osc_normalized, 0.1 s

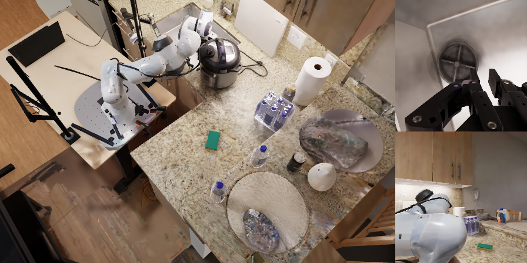R 642 -50 91, -31 -13 -94, 37 89 -25, 21. Camera -447 -997 1784, 35 31 -89, 67 -74 0

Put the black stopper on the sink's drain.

[0.011, -0.011, -0.005, -0.066, -0.048, -0.150, 0.52]
